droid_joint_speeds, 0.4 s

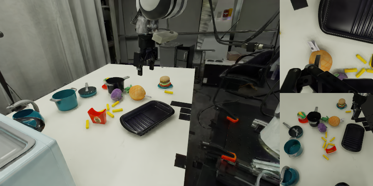R joints -3 3 0 -137 1 144 -1, 512 -19 196, 7 0 -100, 4 100 1, 88. Camera 183 480 407, 53 -71 -47, -82 -57 -6

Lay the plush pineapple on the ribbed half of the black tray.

[-0.06, 0.45, -0.03, 0.39, 0.03, -0.01, -0.07, 0.00]
